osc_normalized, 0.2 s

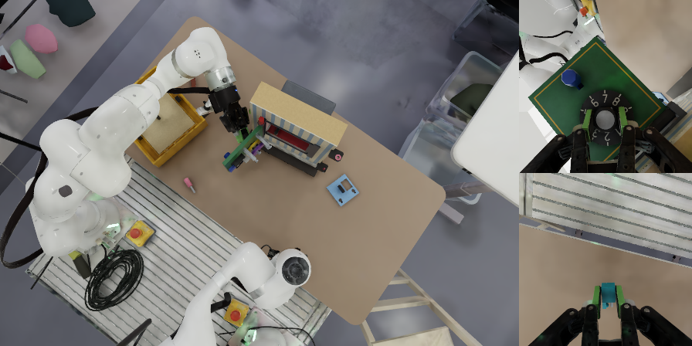R 311 -255 53, 0 -1 -100, -28 96 -1, 18. L 539 90 190, -50 -81 -31, 61 -7 -79, 33. Camera 361 -111 1267, 11 8 -99, 59 -81 0

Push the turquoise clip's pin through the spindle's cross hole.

[-0.002, 0.004, 0.002, 0.000, 0.000, 0.000, 1.00, 0.000, 0.000, 0.000, 0.000, 0.000, 0.000, 0.99]
